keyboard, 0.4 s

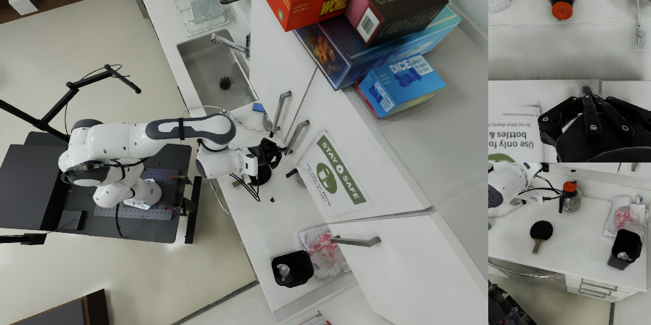R 158 799 312, 88 34 33, -35 0 94, 0. Camera 1296, 0 95 31, 100 0 0

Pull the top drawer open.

> a33 f21 s32 i3 e2 j2 z42
